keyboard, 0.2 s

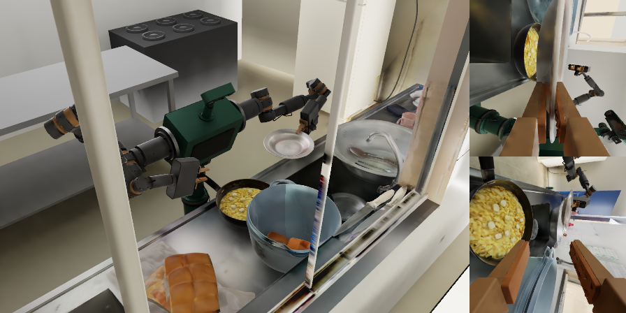R -111 926 1235, 69 33 64, 24 -94 23, 31. L 284 955 1585, -55 31 -78, -14 -95 -28, 5. Base. Head 0 50. Camera 1188, 0 56 83, 100 0 0

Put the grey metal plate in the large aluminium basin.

R> a1 r1 s2 x1 L> d50 r2 w27 i2 q6 x5
